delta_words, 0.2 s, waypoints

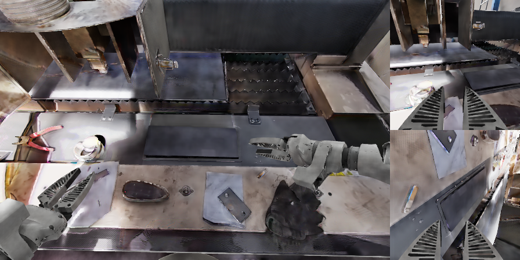R 210 551 328, -64 59 49, -57 -79 20, 49. L -313 495 204, 22 34 91, 97 0 -24, 39. Camera 616, 0 81 59, 100 0 0

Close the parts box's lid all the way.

R right 11 up 16 near 9 tipaway 0 close 1 L right 0 open 1
